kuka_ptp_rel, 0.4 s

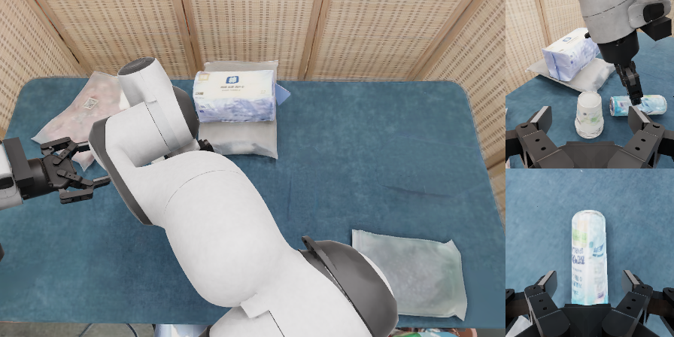R joints 44 46 -12 -77 8 100 131, 513 123 88, -32 -22 -92, -58 81 1, 74. L joints 52 9 -22 -137 -76 115 97, 512 317 192, 49 -76 -42, -84 -55 0, 85. Camera 245 -20 862, 37 0 -93, 5 -100 1

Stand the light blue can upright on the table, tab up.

R: PTP_REL {A1 0.07, A2 0.49, A3 0.42, A4 -4.11, A5 0.13, A6 4.63, A7 -0.17}
R: GRIP(74.3)
L: GRIP(85.0)
